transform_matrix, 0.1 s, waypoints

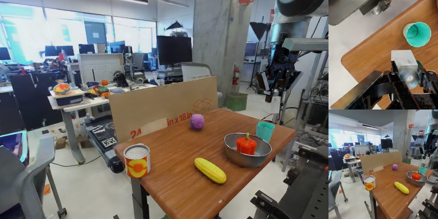R 475 -156 142, -2 1 -100, 51 86 0, 30. Camera 266 426 293, 77 -54 -34, -57 -82 -1
matrix: -0.859 0.511 -0.017 0.475 0.511 0.859 0.014 -0.156 0.022 0.003 -1.000 0.142; gripper: 0.030

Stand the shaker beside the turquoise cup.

matrix: -0.780 0.626 0.004 0.466 0.626 0.780 0.003 -0.195 -0.002 0.005 -1.000 0.074; gripper: 0.000
